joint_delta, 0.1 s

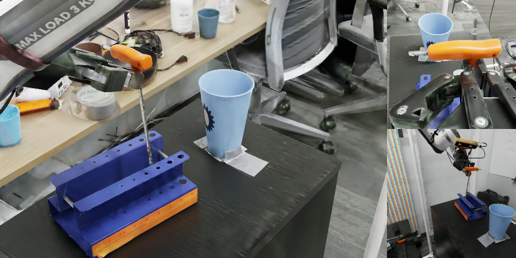R joints 26 28 4 -90 -41 71 -49, 523 84 238, -23 -83 -50, -97 20 12, 11. Camera 35 530 614, 53 -62 -57, -76 -65 0

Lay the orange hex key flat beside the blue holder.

R501506499507494496497489
